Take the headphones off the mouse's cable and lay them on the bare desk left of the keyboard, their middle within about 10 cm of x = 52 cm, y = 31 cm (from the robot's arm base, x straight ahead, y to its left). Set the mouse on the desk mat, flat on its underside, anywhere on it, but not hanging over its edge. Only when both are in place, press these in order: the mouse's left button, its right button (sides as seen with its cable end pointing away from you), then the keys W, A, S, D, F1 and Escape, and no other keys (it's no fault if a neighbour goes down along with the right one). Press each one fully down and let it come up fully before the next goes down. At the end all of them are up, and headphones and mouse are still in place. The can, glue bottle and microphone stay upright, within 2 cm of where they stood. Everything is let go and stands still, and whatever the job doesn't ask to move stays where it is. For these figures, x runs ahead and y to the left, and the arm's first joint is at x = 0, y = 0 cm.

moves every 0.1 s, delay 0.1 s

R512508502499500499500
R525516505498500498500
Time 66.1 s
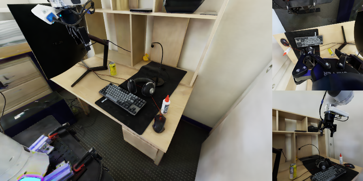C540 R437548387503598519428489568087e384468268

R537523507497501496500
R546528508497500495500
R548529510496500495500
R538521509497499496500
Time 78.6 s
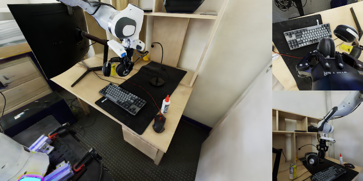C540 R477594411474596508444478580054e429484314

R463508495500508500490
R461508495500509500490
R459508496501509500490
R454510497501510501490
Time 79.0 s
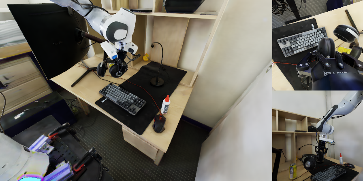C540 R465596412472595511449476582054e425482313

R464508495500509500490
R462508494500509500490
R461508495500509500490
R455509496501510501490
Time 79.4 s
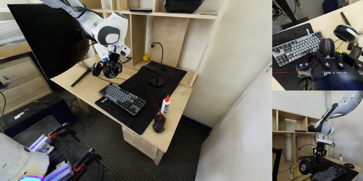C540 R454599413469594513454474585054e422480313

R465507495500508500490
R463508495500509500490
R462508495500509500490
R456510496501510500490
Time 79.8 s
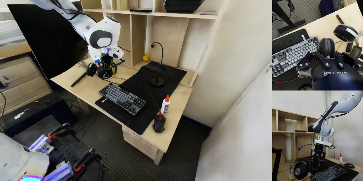C540 R442602414467593515459471587054e419479313

R466508494500509499490
R464508494500509499490
R462508494500509500490
R457509495501510501490
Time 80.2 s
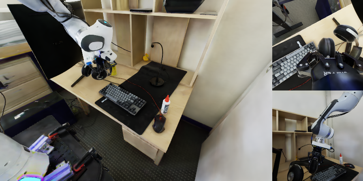C540 R431604415465592518465470589054e416478313

R467507494500508500490
R467510493500509500490
R467513494500510500490
R466515495500510500490
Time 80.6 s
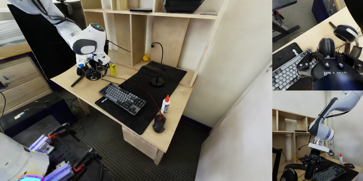C540 R420607416463590520471468590054e414477314

R472525494500508499490
R479534494499506498490
R489530494499505498490
R496533495499504498490
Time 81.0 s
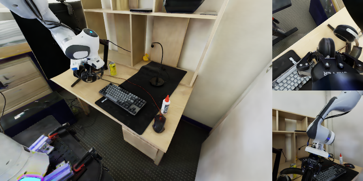C540 R412613416463590522474467591054e413478315

R500531496500504498490
R501530497500503498490
R500523498
R499520498
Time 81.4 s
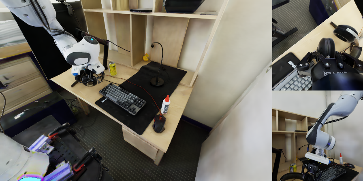C540 R412622415463590522477469592054e416481320

R500517500
R500515501
R500512501
R500511502
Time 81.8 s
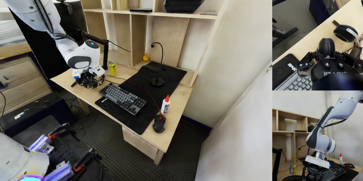C540 R412626414463591521477469592054e418483322

R500511502
R500512503
R500512503
R499509503
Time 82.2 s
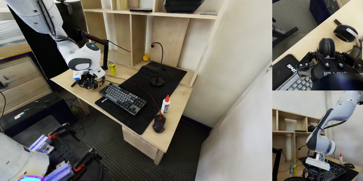C540 R412628414464591521477469592054e419485323

R499506503
R499504502
R500503502
R500503502
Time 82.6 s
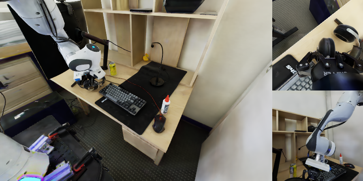C540 R412629415464591522477469592054e420485324

R499503501
R500503500
R500503498
R500503497
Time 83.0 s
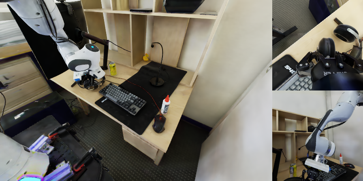C540 R412629416465591523477468592054e420486324

R500502497
R500502497
R500502498500500500525
R500501500500500500525
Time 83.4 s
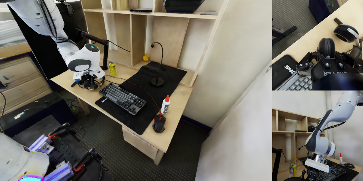C540 R412629416465591523477468592054e420486324

R500501500500500500525
R499501499499500500518
R499500498499500501509
R499499498
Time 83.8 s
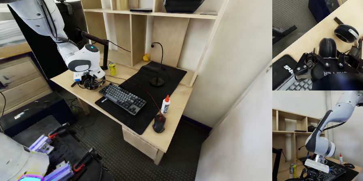C540 R412630416465591524477468592079e420486324

R504486495
R509473492
R516455487
R521441481
R527429474498496499500
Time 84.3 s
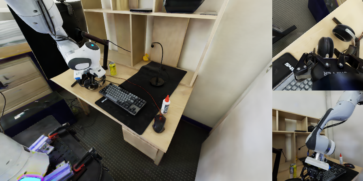C540 R415623417465590525477466591079e418482320

R529424468497491496500
R533442460497489494500
R537462454496488493500
R540481450495488493500
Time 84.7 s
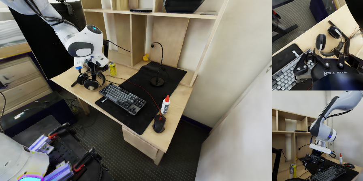C540 R424604413466591524470466589079e412475310

R531494457495490495500
R531501459495490496500
R533504460495490496500
R537504457495489495500
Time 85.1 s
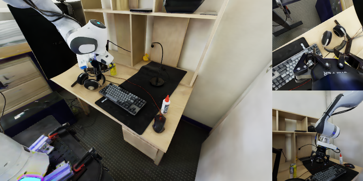C540 R433603406468593521462468587079e411473306

R531503462495492496500
R532502462495491496500
R533502461495491496500
R538503458495490495500
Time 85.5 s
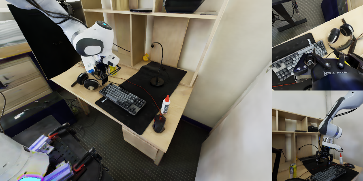C540 R444605398471594517453470583079e413473304

R531502463496491496500
R532502462496491496500
R533503461495490496500
R537504458495490496500
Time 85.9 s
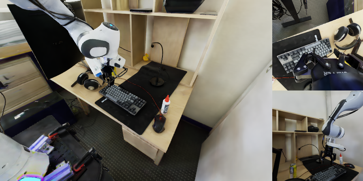C540 R454606391474595515446472579079e415473303

R530503463495492497500
R532504463495491497500
R533505463495490497500
R537506461495490496500
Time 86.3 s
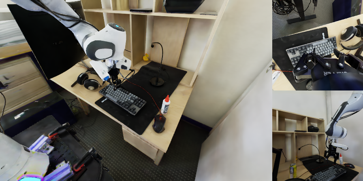C540 R463607384477597513439476575079e416474302

R531505466495492498500
R533505467495492497505
R536505467495491497505
R541505465496490497500
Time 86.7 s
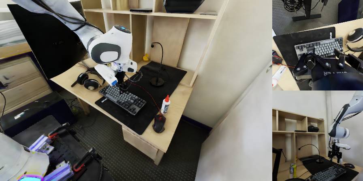C540 R472609376480597510433479571084e419474301

R534504470496491498500
R536505469496491497500
R538505468495491497500
R542505466495490496500
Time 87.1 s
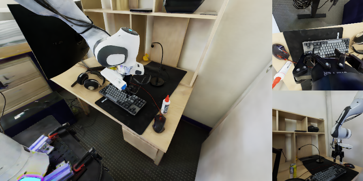C540 R482610369483598509426482565084e422475300

R535504471496492497500
R537505470496492497500
R538506469496491497500
R543506466496490496500
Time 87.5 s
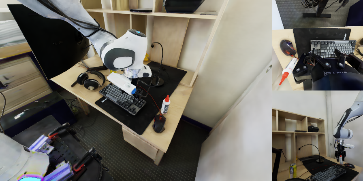C540 R492612362486599507421485560084e425476300

R537506471496492497500
R538506470496492497500
R540506469496491496500
R544507467496490495500
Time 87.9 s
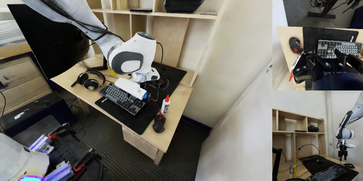C540 R501613356489599505416488554084e429478299

R537506471496492496500
R538506470496492496500
R540506469496491496500
R544506466496490496500
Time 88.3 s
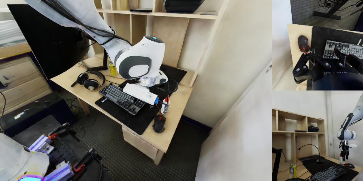C540 R511615349493600504412492547084e433480299

R538505470497492497500
R537506470497492497500
R535506472496493497500
R533505473496493497500
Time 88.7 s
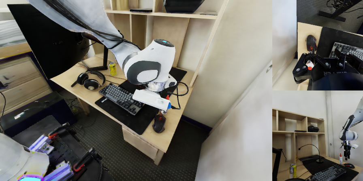C540 R520616343495600504409494541084e436481298

R530505475496494497500
R526504478496494498500
R521503480496495498500
R519502482497496498500
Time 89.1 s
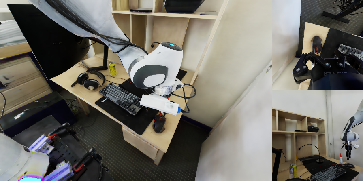C540 R527617339498600503407497536084e439484298

R517502483497497498500
R516501483497497499500
R515501483496497499500
R515501483496497499500
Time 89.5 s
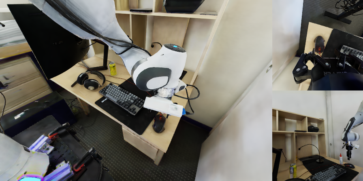C540 R530618337499600503406498534084e441484297

R514502484496497499500
R512501485496498499500
R510501486497498500500
R508500487497498500500
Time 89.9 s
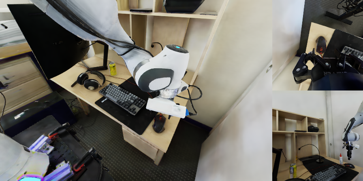C540 R532618336500600503406499533084e442485297

R507500488497499500500
R506500489497499500500
R505500489497499500500
R504500490497499500500
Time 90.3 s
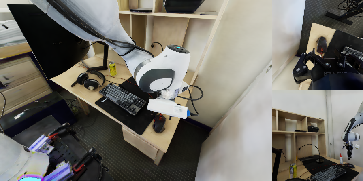C540 R533618335500600502405499532084e442485297

R502500493
R500500497
hold
R498499501
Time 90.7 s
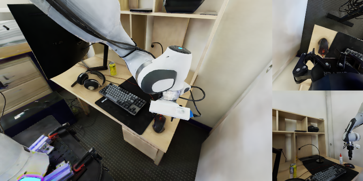C540 R534618333500600500405500531084e443486297

R498499501
R499499501
hold
hold
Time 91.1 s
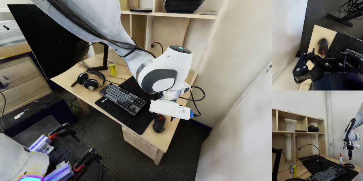C540 R534618333500600500405500531084e443486297

hold
hold
hold
hold
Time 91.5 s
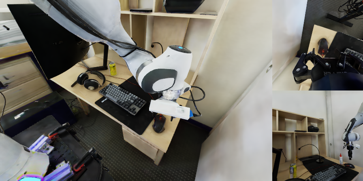C540 R534618333500600500405500531084e443486297

R498512505
R497525510
R497539512
R500548512
R503539509
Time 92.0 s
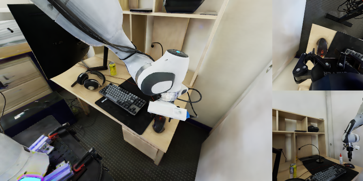C540 R532623335498600499405499532084e445488298

R505535506
R507530504
R507526503
R507525503
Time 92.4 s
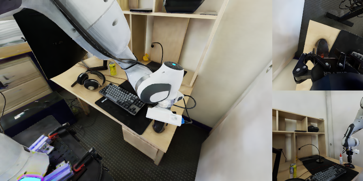C540 R531634336498600499405498532084e450493300

R506518502
R506511502
R506505502
R506502502
